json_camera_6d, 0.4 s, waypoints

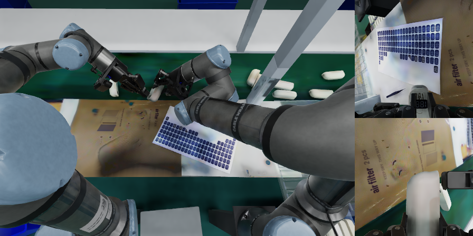R -81 -123 761, -71 22 67, -67 -52 -53, 39. L -131 -99 723, 66 53 53, -66 8 75, 18. Camera 774, 0 -43 -90
{"right": {"position": [-0.081, -0.123, 0.761], "rotation": [-0.236, 0.823, -0.516, -0.666, -0.524, -0.531], "gripper": 0.039}, "left": {"position": [-0.131, -0.099, 0.723], "rotation": [-0.352, 0.844, -0.405, -0.661, 0.082, 0.746], "gripper": 0.018}}

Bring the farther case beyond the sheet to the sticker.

{"right": {"position": [-0.081, -0.123, 0.761], "rotation": [-0.236, 0.823, -0.516, -0.666, -0.524, -0.531], "gripper": 0.000}, "left": {"position": [-0.127, -0.095, 0.727], "rotation": [-0.351, 0.843, -0.407, -0.661, 0.085, 0.746], "gripper": 0.008}}
